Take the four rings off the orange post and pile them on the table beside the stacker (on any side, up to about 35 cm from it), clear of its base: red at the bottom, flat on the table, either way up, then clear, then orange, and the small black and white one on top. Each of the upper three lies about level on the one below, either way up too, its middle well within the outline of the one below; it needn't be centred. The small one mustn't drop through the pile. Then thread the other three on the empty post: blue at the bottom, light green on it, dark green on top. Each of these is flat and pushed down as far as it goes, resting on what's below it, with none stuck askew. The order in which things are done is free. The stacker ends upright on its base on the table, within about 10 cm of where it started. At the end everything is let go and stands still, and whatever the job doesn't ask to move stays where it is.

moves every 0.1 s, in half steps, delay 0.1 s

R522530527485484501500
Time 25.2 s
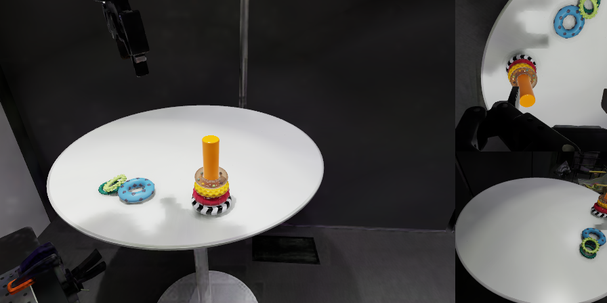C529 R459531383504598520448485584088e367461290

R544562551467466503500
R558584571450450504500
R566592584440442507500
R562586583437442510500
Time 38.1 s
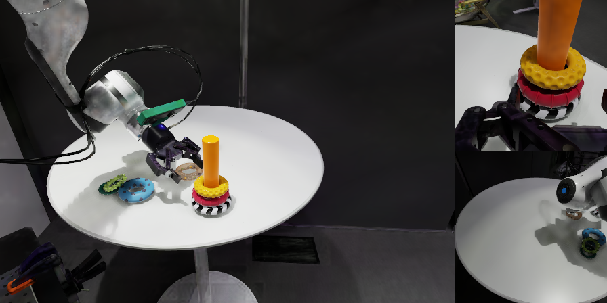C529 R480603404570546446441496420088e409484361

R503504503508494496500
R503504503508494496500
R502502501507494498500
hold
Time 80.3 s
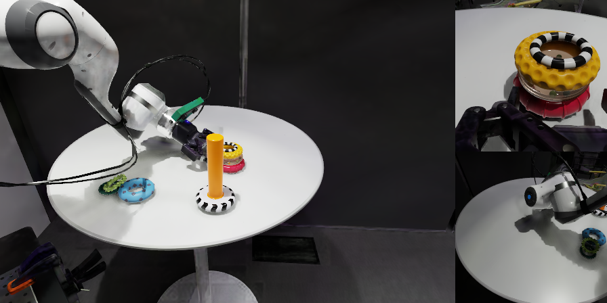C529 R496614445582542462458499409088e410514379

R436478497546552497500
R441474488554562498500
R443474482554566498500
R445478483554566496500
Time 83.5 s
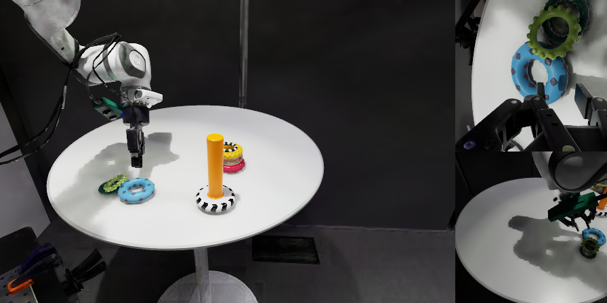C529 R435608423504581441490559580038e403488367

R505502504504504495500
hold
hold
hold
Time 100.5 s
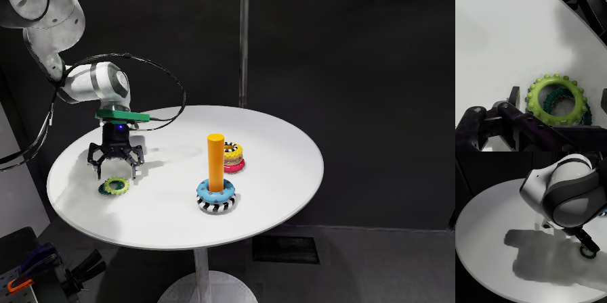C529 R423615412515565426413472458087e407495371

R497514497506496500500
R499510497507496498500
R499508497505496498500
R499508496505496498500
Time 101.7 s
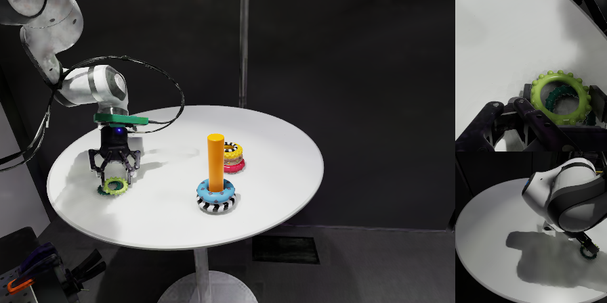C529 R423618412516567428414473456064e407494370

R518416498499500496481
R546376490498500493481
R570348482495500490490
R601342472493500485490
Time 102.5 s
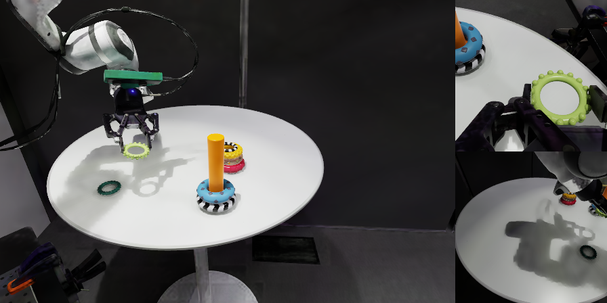C529 R443588409525565428412485456064e405481360

R638402468489502482490
R643412471489502483490
R647420473491502484490
R648440475490504486490
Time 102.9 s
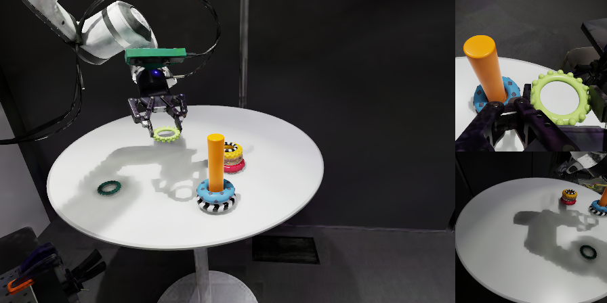C529 R468572403533559426410496456064e407477355

R648458475491504489490
R627486483492504493490
R608512493494502498490
R567528508
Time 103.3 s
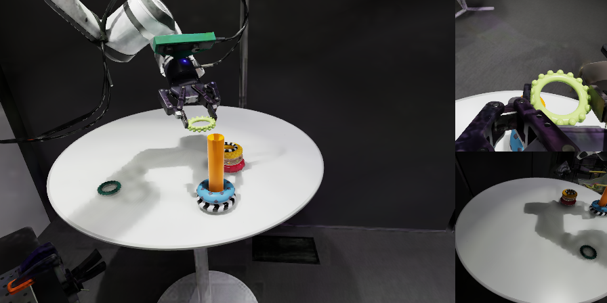C529 R487564397537554424410502457064e410478353

R532532517
R514524522
R507516523
R507510522
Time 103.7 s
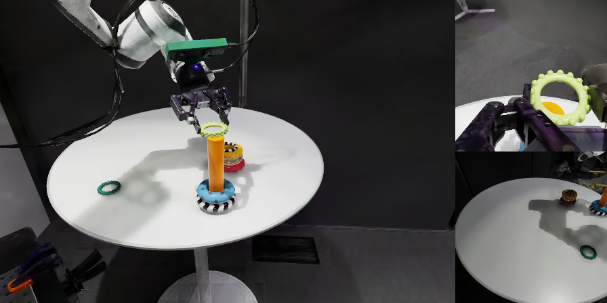C529 R493567395537553424410502457064e413480355

R507508522
R507510522
R507508517
R506504513
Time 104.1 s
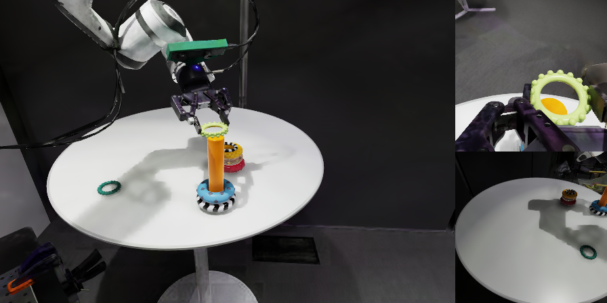C529 R494567397537553424410501456064e413481355

R504498506
R502492501
R499492497
R499494496
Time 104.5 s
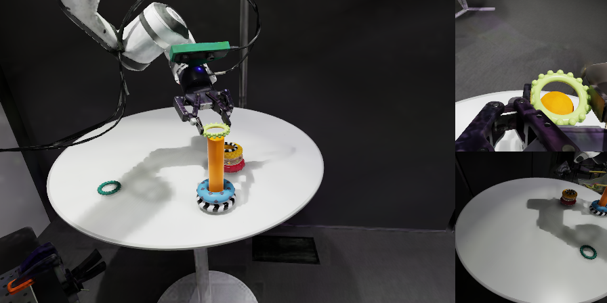C529 R495568399537553424410500457064e415483357

R498496495
R499500496
R499500496
hold
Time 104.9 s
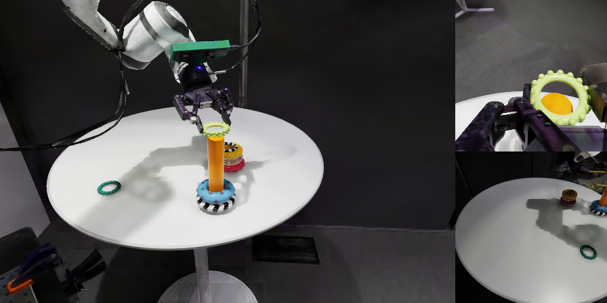C529 R495568399536553423410500457064e415483357

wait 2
R499516502
R501532504
R499540502
R501544503
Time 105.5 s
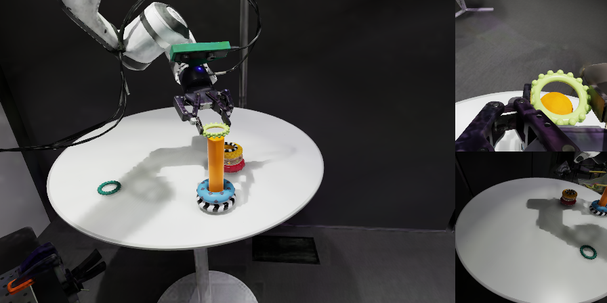C529 R494569398536553423410499457064e415484357

R503548503
R502550505
R504570506505500498490
R505590504506500496490
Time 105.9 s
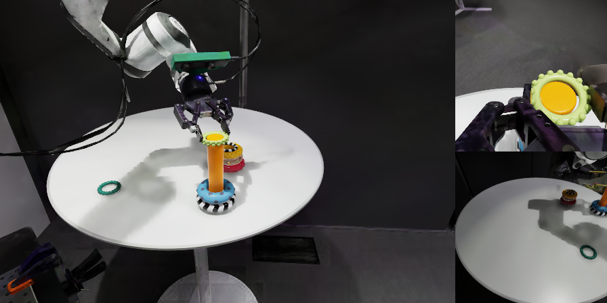C529 R494574398536552422410497457064e416486359

R504620501506502496490
R504644499506502496490
R503644499504502495490
R504634499504500495490
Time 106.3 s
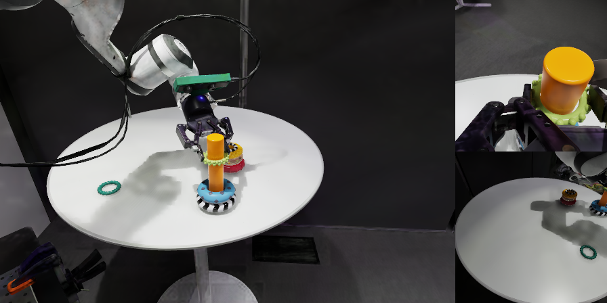C529 R494586398535552422410497457064e419490362

R506600502504500495490
R507570505506500496490
R510536508506502494490
R512516508506502494490
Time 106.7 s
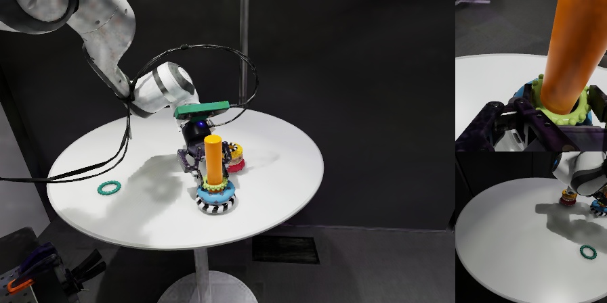C529 R493604397535552422410496457064e422498366

R512508508506502494490
R510508508506502494490
R510510508506502494490
R509510505506502496490
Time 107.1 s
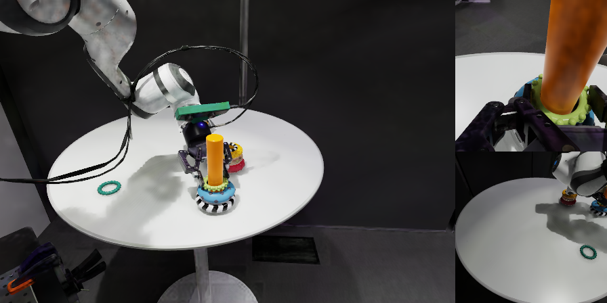C529 R493604397536552422410497457064e422498366

R507508505504500495490
R503508503
R501506504
R499502504
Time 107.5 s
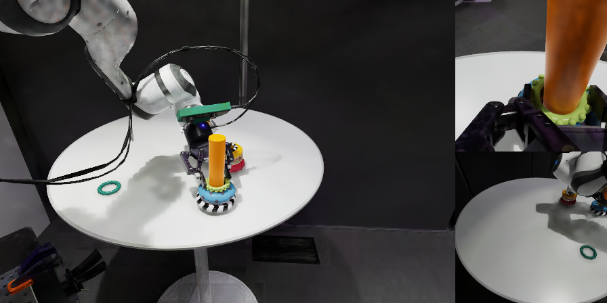C529 R495605398536553423410500457064e422499366

hold
hold
hold
hold
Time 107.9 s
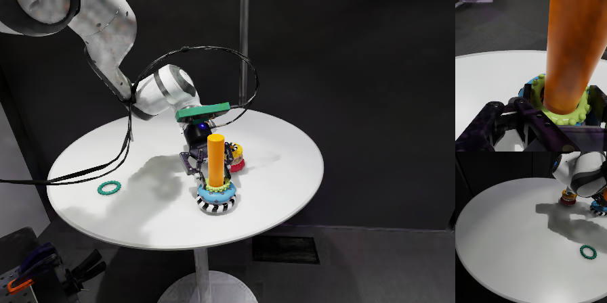C529 R495606398537553423410500457064e422499367

hold
hold
R500500500499502502514
R500498500499502502513
R498500499499502502513
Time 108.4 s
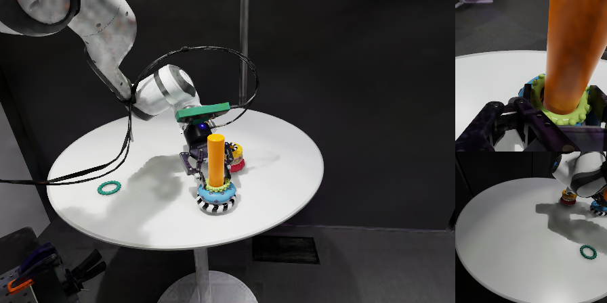C529 R495606398537552423410500457064e422499367

R498500499499500502505
R478482533499500502507
R460466567499500502507
R440458575499502502505
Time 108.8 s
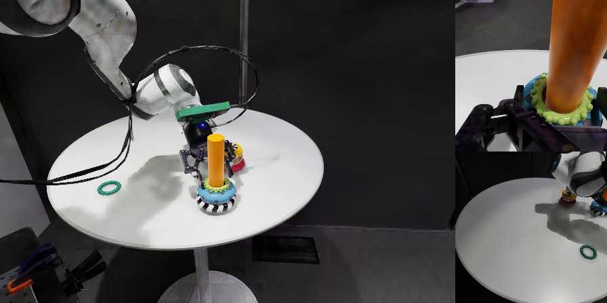C529 R495605399537553424410501457079e422499367

R428458568
R400470539497506503500
R377482512497508503500
R342490504497512503500
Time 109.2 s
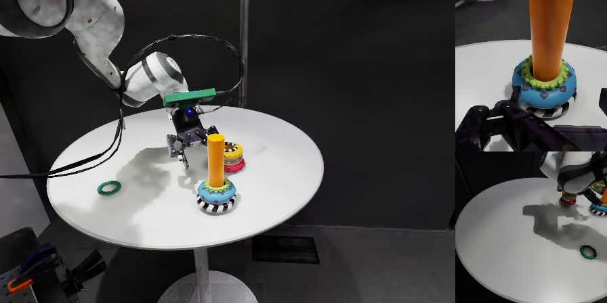C529 R485600410537554424410501457084e417500370

R313490501497514501500
R301490501498516499500
R301488499496516499500
R310490498497516497500
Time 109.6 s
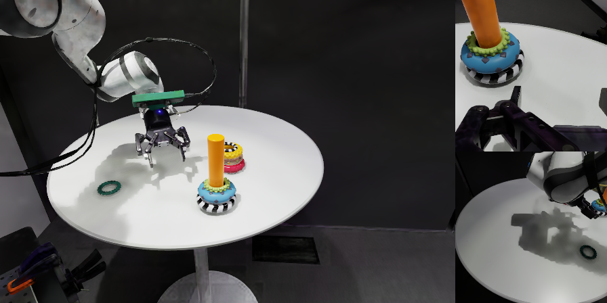C529 R457602415530554422407499463084e409500373

R318496498497516497500
R330506500499514497500
R340516504499514497500
R372528504496512499500
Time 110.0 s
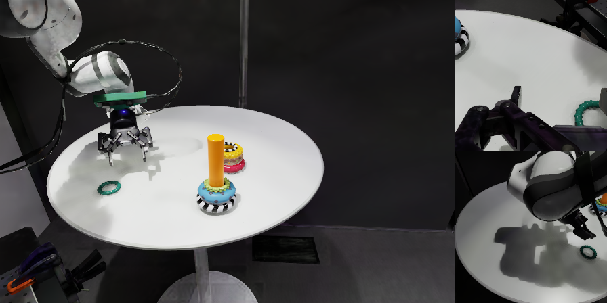C529 R432604417526554420405499469084e402499375

R401536506494510498500
R453528503494506498500
R491518501496506499500
R506504500496506499500
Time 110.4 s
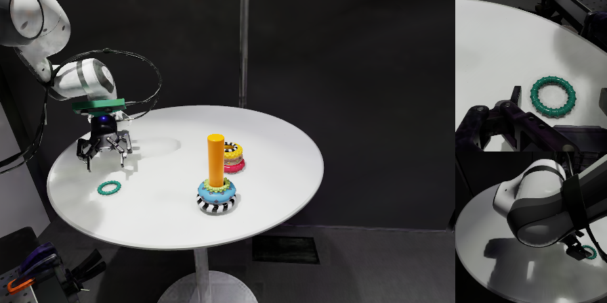C529 R415610419524554419404500471084e397503378

R509494499498506499500
R505488498
R501486496
R499488496
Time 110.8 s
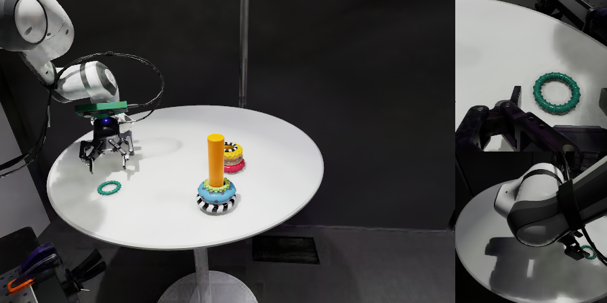C529 R416611419523554419404500472084e398505379

R498488493
R498490495
R498494495
R497496497
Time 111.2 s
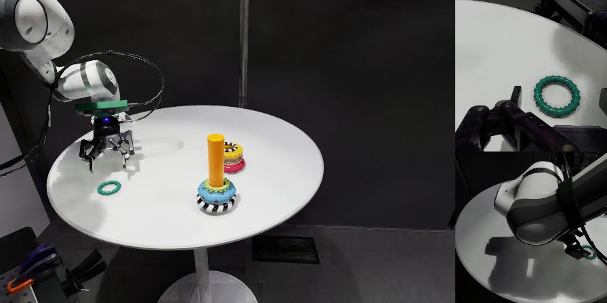C529 R416610419523553418404500473084e398505379

R496498499
hold
hold
hold
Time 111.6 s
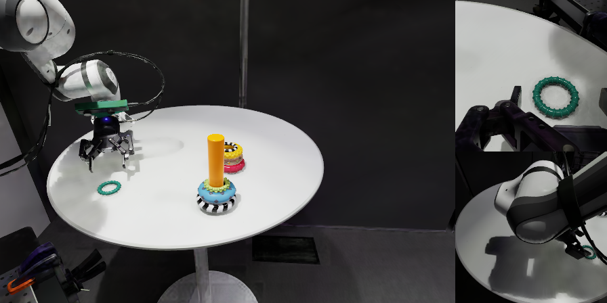C529 R416610419522553418403500474084e398505379

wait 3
R502526477
R504552457
R506560453
R506560458
R505546472
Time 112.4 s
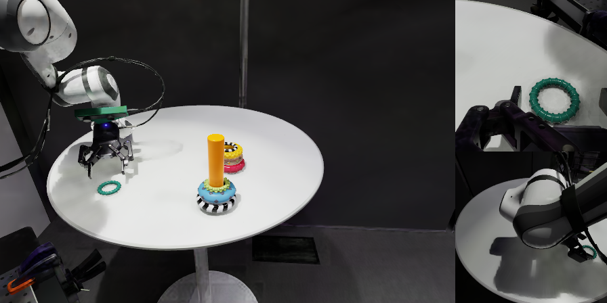C529 R416614415521552417403499475084e399505379

R506532483
R505522491504496499500
R506516496504496499500
R505514498504496499500
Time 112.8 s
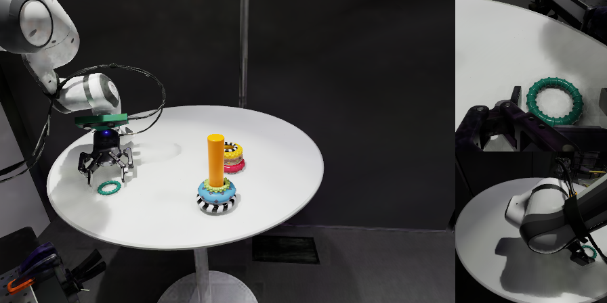C529 R416617412521551417403499475084e400506379

R505514498504496499500
R505514498504496499500
R505514498504496499500
R508510496
R508506496
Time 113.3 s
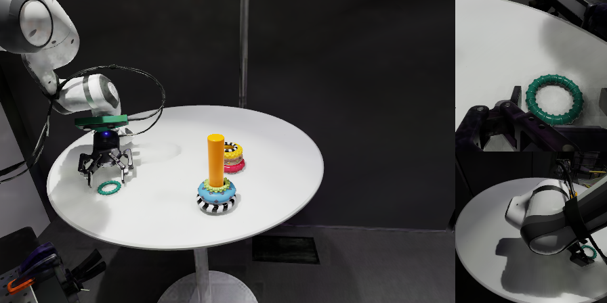C529 R416619412521552417403499475084e400506379

R510500497501498496461
R509496499501498496461
R506492500501498498464
R502494501500498500475
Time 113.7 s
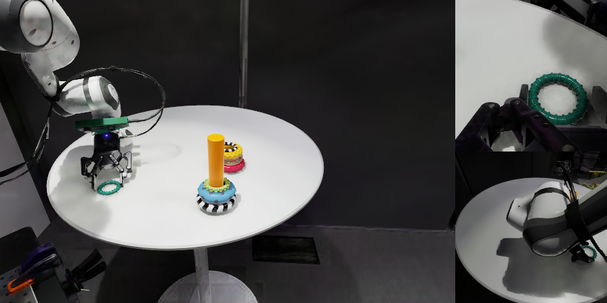C529 R416620412522553418403500474070e400506379

R510450497500498500481
R518406496500498500481
R555364489500494500481
R585336481499492502490
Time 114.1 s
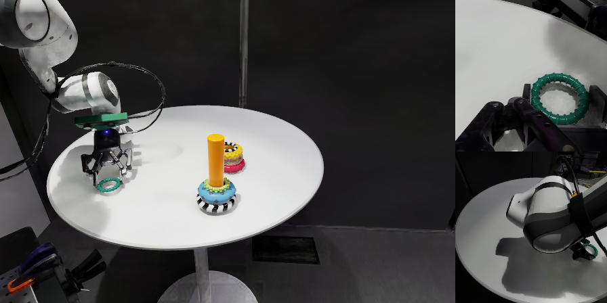C529 R418615412523553419403501474065e400502377

R619334469497490503490
R638342461496490505490
R647362456494488504490
R647376456494488506490
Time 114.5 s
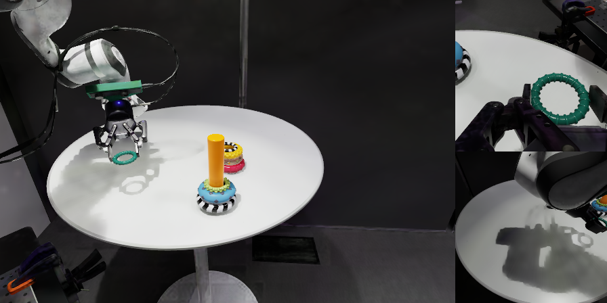C529 R436592411527554421405503470065e402489368

R644388457494486506490
R643396461494486506490
R647406462494486504490
R652416466494486504490
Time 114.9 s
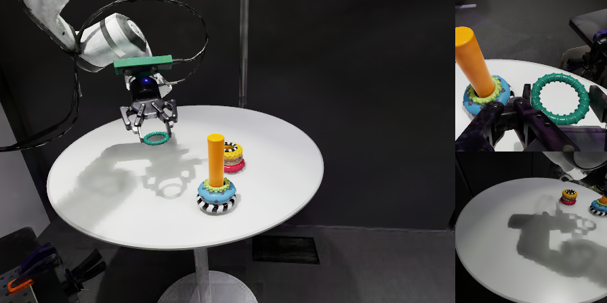C529 R460576405532554422407503464065e406482360

R655438469496488505490
R657458476498488506490
R639484485498492506490
R619504493498494506490
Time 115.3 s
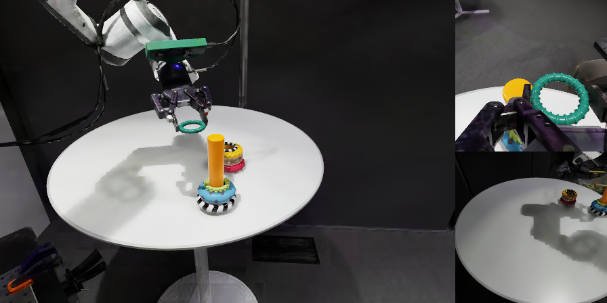C529 R484566398536553423409502459065e410480356

R569514507498496506490
R531520519498496506490
R510516527
R503510527
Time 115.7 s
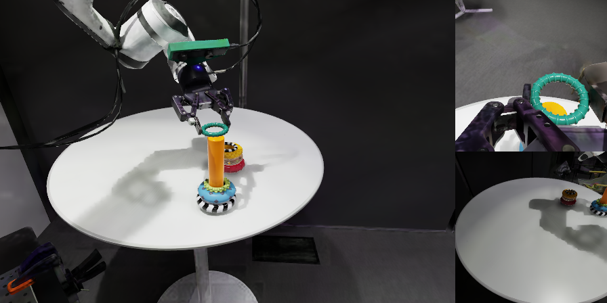C529 R494567395536553423409502458065e413480355

R504504525
R507502523
R507502523
R507502523
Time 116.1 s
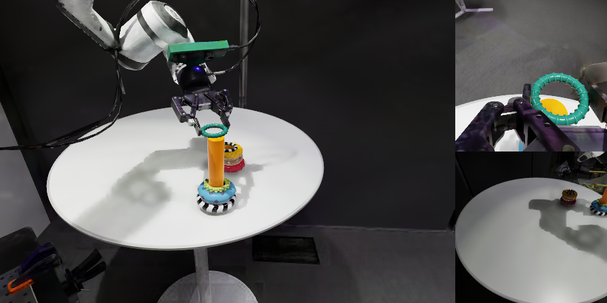C529 R494568396536553424409501458065e414481355

R505502521
R506500515
R504498508
R500496500
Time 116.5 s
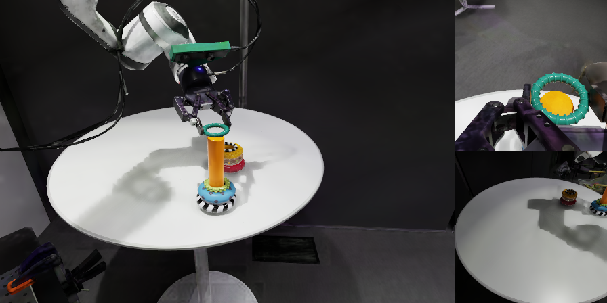C529 R495569398537554424410500456065e414482357

R497494497
R495494496
R497494497
R497496497
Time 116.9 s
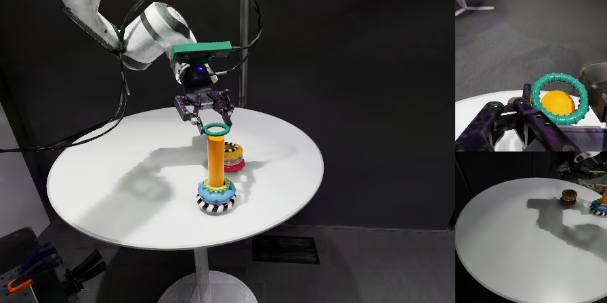C529 R495568399536553424410500457065e415483358

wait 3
R499518497
R498536495
R498544495
R499548497
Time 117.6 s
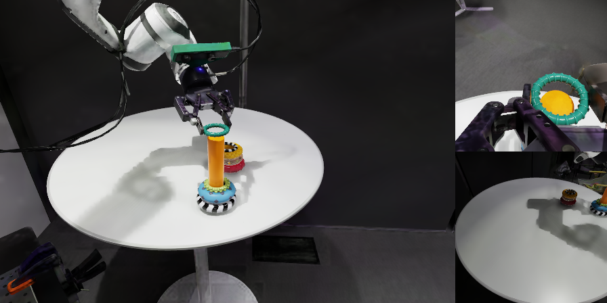C529 R495569398536553423410499457065e415484358

R501558498
R502566501506500496490
R502598501506500496490
R503628499506500496490
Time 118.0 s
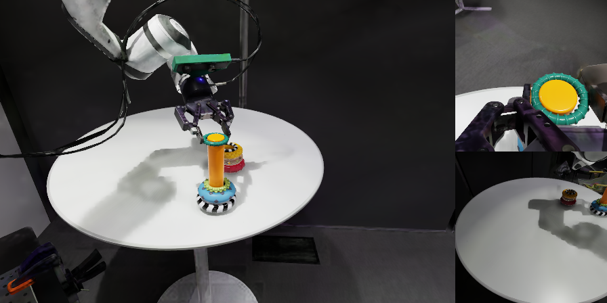C529 R494576398535552422410497457065e416487360

R503644497506500496490
R505648493506502496490
R506618494506502496490
R508588494506502496490
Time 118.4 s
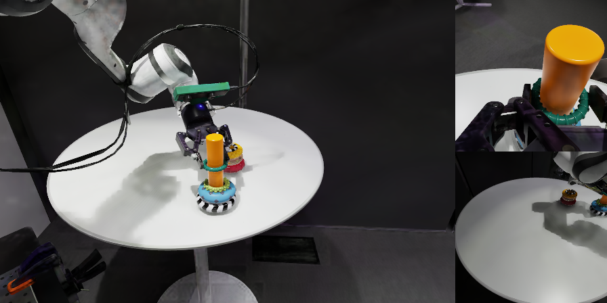C529 R493594398536552422410497457065e419493364

R509548499506502496490
R509522503508502496490
R511510506508502496490
R511508506510502497490
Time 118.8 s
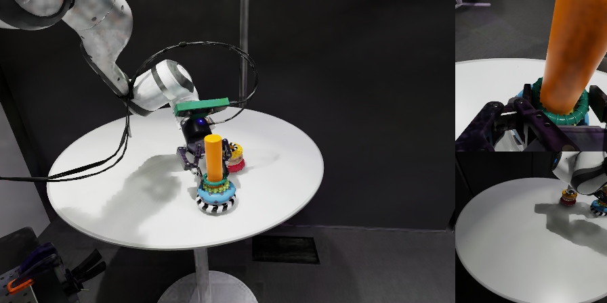C529 R493601397536551422410497457065e420497366

R509510503508502496490
R508512503508502496490
R508512503508502496490
R506510500507502498490
